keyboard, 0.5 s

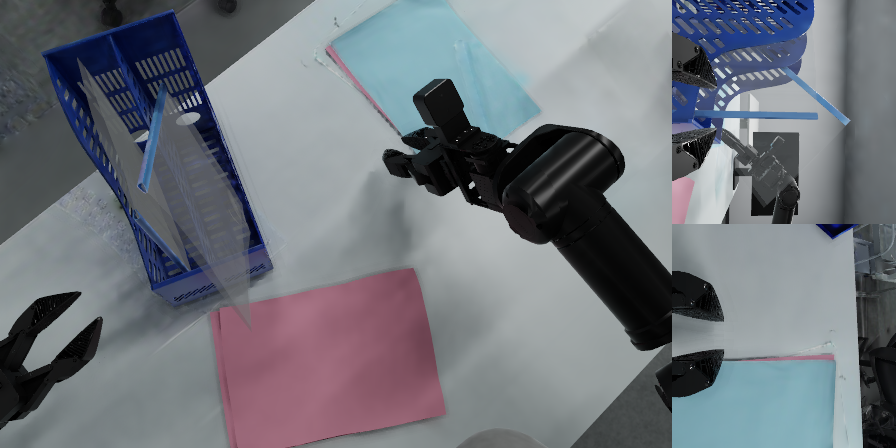R 97 962 434, -41 76 51, 78 0 63, 29. L -316 838 154, 72 -17 67, 68 0 -73, 40. Camera 1006, 0 95 31, 100 0 0

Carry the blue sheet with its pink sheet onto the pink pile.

R> d11 f11 w39 k1 e3
